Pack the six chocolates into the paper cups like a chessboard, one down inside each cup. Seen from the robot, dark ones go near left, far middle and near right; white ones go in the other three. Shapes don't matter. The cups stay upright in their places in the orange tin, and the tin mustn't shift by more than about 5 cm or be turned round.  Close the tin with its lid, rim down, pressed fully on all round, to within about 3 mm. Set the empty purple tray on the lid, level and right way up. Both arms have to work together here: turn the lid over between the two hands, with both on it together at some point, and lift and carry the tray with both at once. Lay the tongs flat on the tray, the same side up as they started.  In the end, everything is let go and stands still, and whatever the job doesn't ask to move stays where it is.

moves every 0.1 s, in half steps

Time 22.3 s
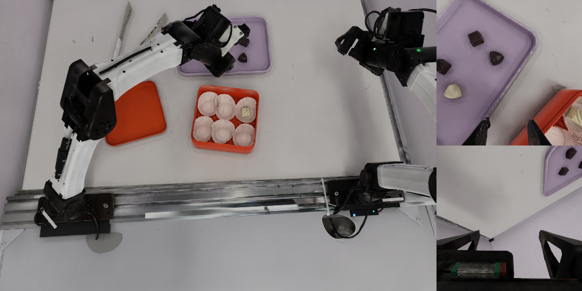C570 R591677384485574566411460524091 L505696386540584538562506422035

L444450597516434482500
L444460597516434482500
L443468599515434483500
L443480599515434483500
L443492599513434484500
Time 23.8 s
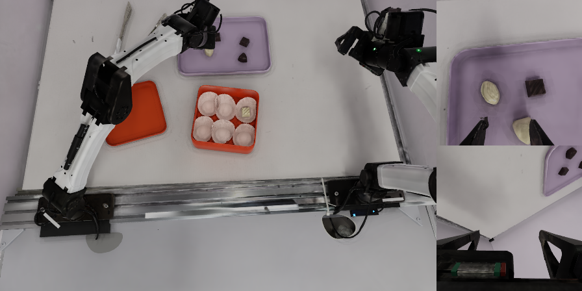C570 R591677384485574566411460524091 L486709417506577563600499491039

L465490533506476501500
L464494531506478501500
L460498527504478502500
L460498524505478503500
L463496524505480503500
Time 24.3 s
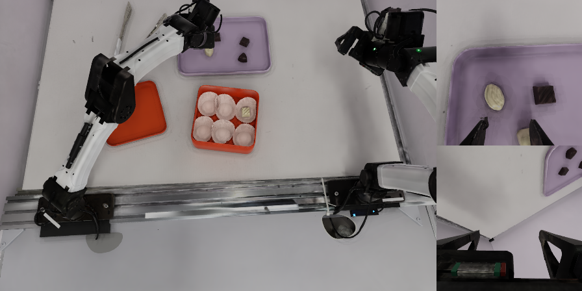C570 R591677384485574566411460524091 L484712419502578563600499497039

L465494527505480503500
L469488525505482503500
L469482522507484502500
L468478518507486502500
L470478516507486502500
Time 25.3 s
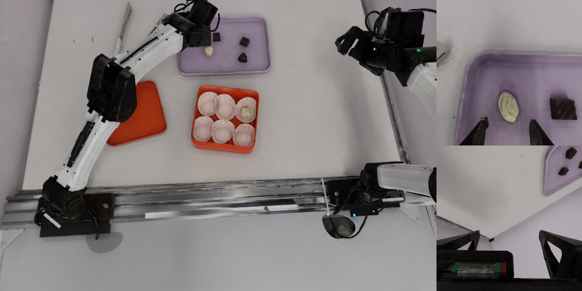C570 R591677384485574566411460524091 L480713422495577564600501506039

L501482502
L508482501
L510488500
L509492498
L509492498
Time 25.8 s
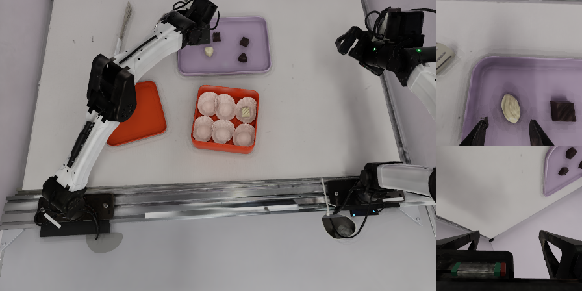C570 R591677384485574566411460524091 L479711422495576564600501507039

L506496498
L504498499
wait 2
L505500509502502496500
L509502518506502495500
L510516523505502493500
L513532526505502493500
L510548525
L507568522
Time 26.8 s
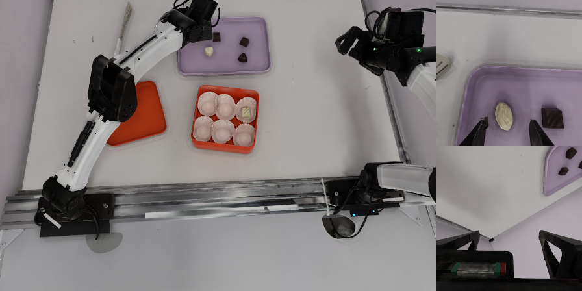C570 R591677384485574566411460524091 L481710425497573568600498507039

L499580511492502503500
L491576502491502505500
L490558500492502503500
L490546500494502502500
L490544500494502502500
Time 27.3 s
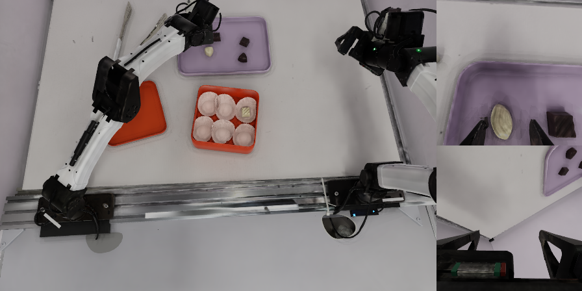C570 R591677384485574566411460524091 L482715426497574567600499507039

L492544499492502503500
L490542500492502503500
L490540500494502502500
L492538499494502502495
L494534499494502502495
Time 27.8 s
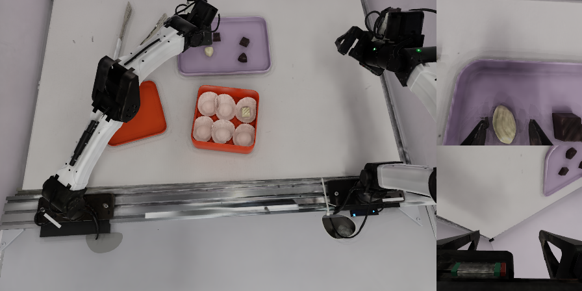C570 R591677384485574566411460524091 L481717426497575566600499506036

L498526497496502501493
L500518497498502501493
L503500498500502500493
L503492500502500499493
L502492499500500500493
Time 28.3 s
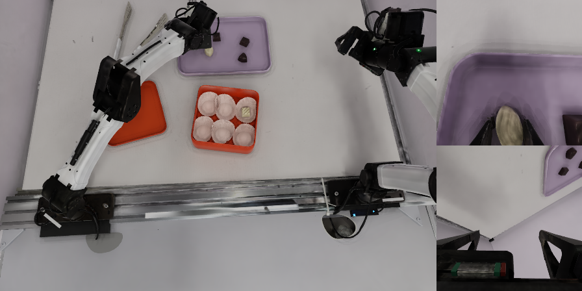C570 R591677384485574566411460524091 L480721426497576565600500505025

L500494497500500500493
L500494497500500500493
L500494497500500500495
L500494497500500500506
L504466499503500498500
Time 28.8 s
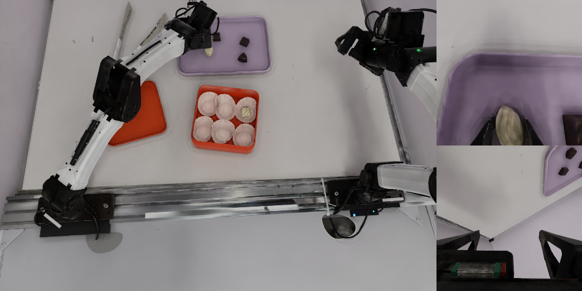C570 R591677384485574566411460524091 L480721426497576565600500505025

L506440501506500495500
L508418497508500494500
L508396494509500493500
L509388488509500493500
L506392482508500494500
L501422479503500498500
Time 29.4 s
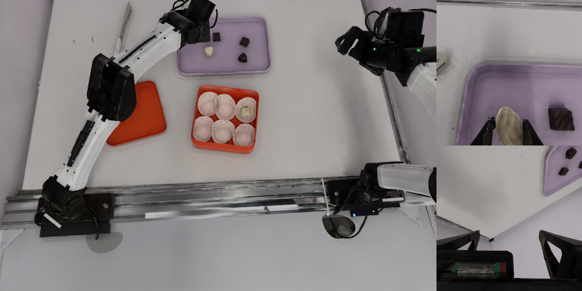C570 R591677384485574566411460524091 L480710425498575566600498505025

L499450476498500501500
L500472474495500504500
L503480475
L505474481
L507470487
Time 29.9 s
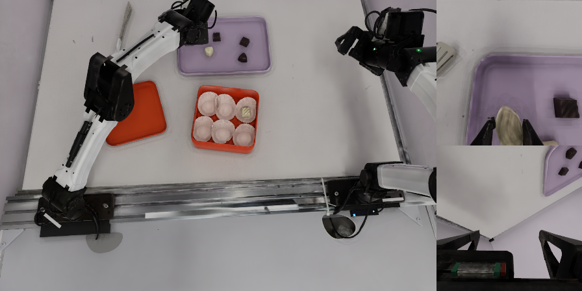C570 R591677384485574566411460524091 L478711421496578563600502505025

L509458493
L512454496506498495500
L510452497506498495500
L510452497506498495500
L512452499508500497500
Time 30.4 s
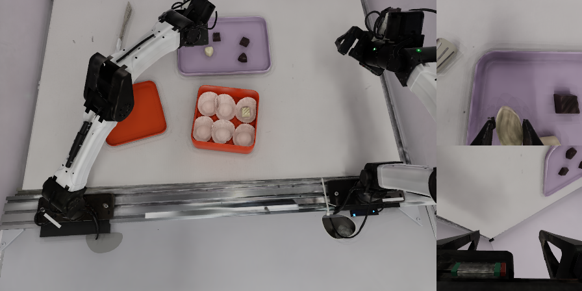C570 R591677384485574566411460524091 L478710420496578562600502505025

L510458503508500497500
L507474505506498498500
L501490507
L495502507
L494512502
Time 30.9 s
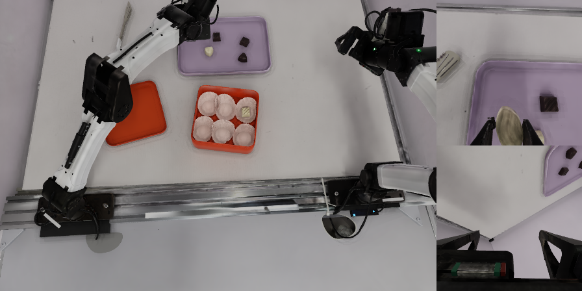C570 R591677384485574566411460524091 L480704421497576565600499505025

L494518499
L496518501
L496518501
L497518500
L497516500
L497516500
L497516500
L504482492500502497500
L513448484505502493500
L517442464502504493500
L522434444499506493500
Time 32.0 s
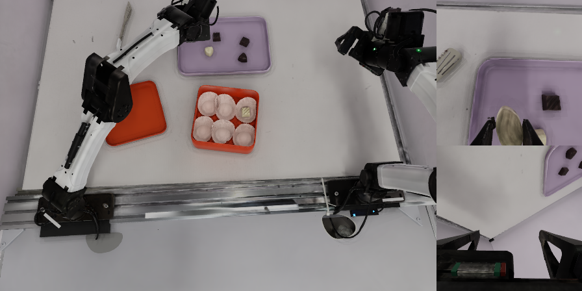C570 R591677384485574566411460524091 L480704419496577564600500506025

L532430424497508492500
L539430413497510492500
L536444407492510493500
L531460404488510494500
L528468406486510496500
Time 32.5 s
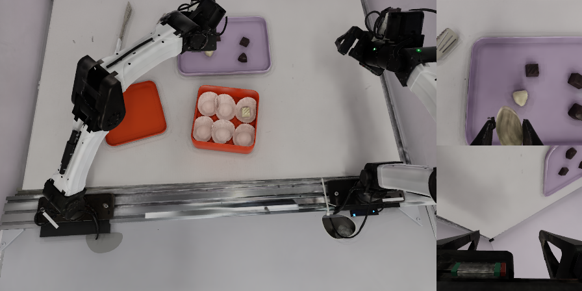C570 R591677384485574566411460524091 L486698404500579561600500500025

L526470403483510495500
L527470402483510495500
L527468399483510495500
L528472396483510495500
L525474396482510494500
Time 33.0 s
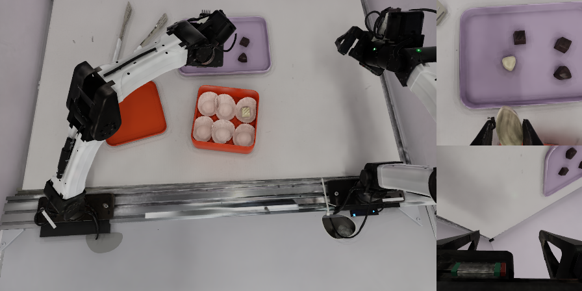C570 R591677384485574566411460524091 L491696388502584554600501495025

L524478395482510494500
L522480396481510495500
L524480395481510495500
L524482392481510495500
L521486394480508498500
